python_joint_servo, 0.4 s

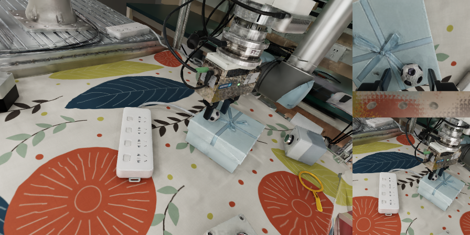R joints -4 -105 119 -104 -89 -84, 367 84 96, -1 0 -100, 99 -17 -1, 54. Camera 754 252 368, -65 -46 -61, -69 69 21
arm.servo_j([-0.076, -1.835, 2.073, -1.816, -1.551, -1.473])
arm.gripper.move(0.054)

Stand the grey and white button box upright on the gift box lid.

arm.servo_j([-0.055, -1.923, 2.051, -1.695, -1.487, -1.524])
arm.gripper.move(0.102)
